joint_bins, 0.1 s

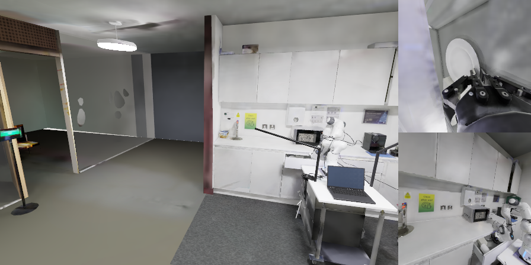R joints -29 36 42 -161 -156 120 66, 363 113 -177, 70 -2 -71, -71 0 -70, 16. Camera -2714 901 913, 94 27 -23, 28 -96 0

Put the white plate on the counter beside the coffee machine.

128 128 128 128 128 128 128 48
